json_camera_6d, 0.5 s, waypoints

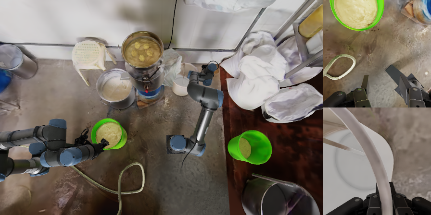R 373 -293 1750, -24 19 95, 91 38 15, 11. L -347 243 1017, 16 9 98, 62 -79 -3, 46. Camera 1772, 1 -28 -96
{"right": {"position": [0.373, -0.293, 1.750], "rotation": [0.334, -0.903, 0.269, 0.911, 0.383, 0.153], "gripper": 0.011}, "left": {"position": [-0.347, 0.243, 1.017], "rotation": [-0.772, -0.609, 0.180, 0.615, -0.788, -0.026], "gripper": 0.046}}

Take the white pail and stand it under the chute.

{"right": {"position": [0.333, -0.307, 1.752], "rotation": [0.335, -0.904, 0.265, 0.911, 0.382, 0.153], "gripper": 0.000}, "left": {"position": [-0.347, 0.243, 1.017], "rotation": [-0.772, -0.609, 0.180, 0.615, -0.788, -0.026], "gripper": 0.046}}
